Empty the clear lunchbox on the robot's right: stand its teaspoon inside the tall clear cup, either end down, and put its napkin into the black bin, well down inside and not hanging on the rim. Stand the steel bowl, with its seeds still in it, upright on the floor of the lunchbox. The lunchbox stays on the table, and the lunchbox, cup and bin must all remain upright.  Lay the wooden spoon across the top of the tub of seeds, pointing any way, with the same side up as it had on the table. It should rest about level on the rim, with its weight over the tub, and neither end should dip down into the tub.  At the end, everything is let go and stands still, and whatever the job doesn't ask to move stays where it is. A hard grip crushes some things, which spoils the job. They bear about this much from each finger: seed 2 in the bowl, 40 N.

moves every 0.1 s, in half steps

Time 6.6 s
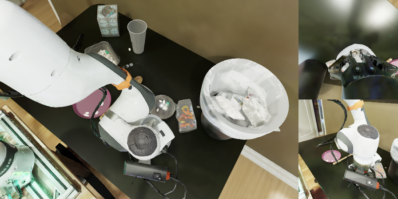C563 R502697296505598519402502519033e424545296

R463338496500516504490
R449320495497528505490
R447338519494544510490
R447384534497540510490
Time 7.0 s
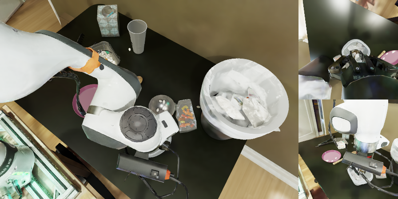C563 R502676294507599513404503528033e410534291

R452408553494548510490
R461444542494540510490
R470456570487552513490
R474460598484562516490
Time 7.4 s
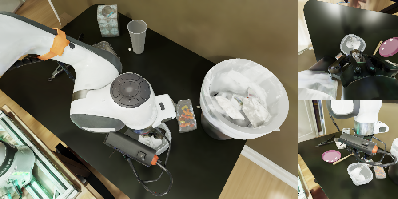C563 R499664302507599509411502546033e400530285

R480460630480572521490
R487460655479578523490
R494462662478580524490
R501470659476580525490
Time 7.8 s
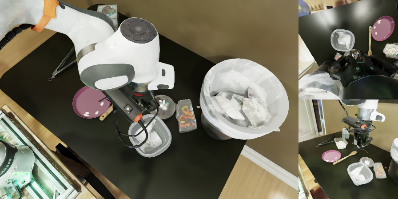C563 R495657324499600502433497574033e399530290

R507478653476580528490
R509482657478580529490
R510484662483580532490
R510484667485580533490
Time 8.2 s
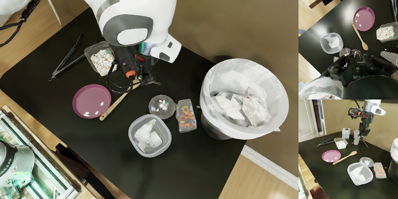C563 R494651350484599498470497595033e406536304

R510482671488580532490
R508482675489580533490
R507480676494578534490
R504480677496578535490
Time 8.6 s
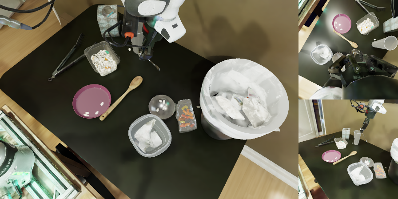C563 R494647371471596505505496600033e413545315

R504478677500578535490
R505476675503578534490
R503476674506576534490
R500474675507576535490
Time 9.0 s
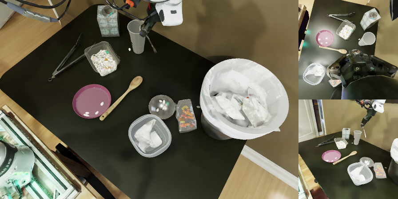C563 R495642400463590525548495588033e420555322

R497476666509570531490
R496478656510566529490
R497486626508554521490
R498492601508544519490
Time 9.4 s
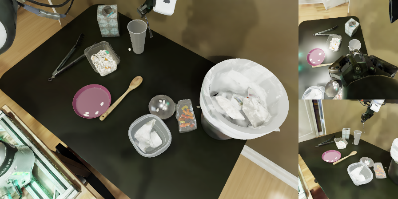C563 R495637421464583542572497569033e422560326

R496498565503528514490
R493504540501516510490
R492506525498510508490
R489508522499506506490
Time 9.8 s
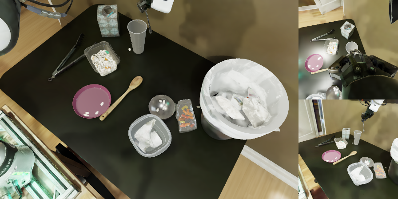C563 R496636425465582546577498564033e423561326

R490508520499506506490
R490508520499506506490
R490508517499504506490
R493506512
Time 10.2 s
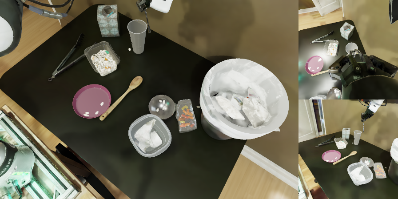C563 R495637426464581546578499562033e423562327

R496504507
hold
R499496497
R499496495
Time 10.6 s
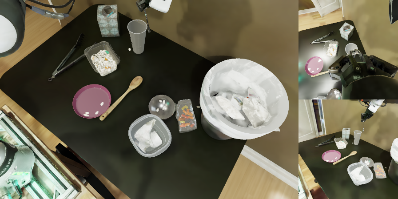C563 R495638428464581546579500561033e423563328

R499496495
R497498493
R497498493
R499498495
R499498495
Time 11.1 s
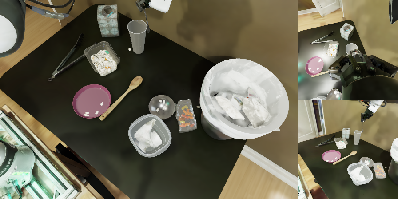C563 R495638428463581546579500562033e423563328

R500498496
R499498497
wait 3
R484500519
R469500537
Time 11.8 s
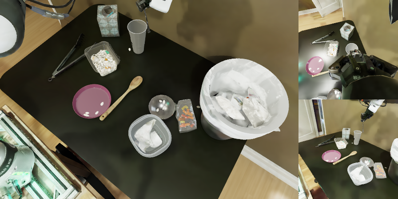C563 R494638428463581546579501562033e423563328

R440506574
R419510605
R427544603
R444578590
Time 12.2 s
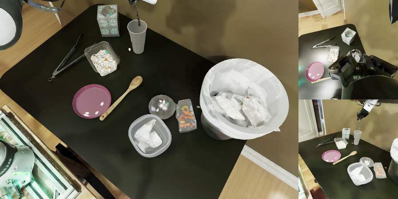C563 R483639440461580545577501563033e420564332

R477616554499504495490
R501638526499506497490
R512644507
R513640501
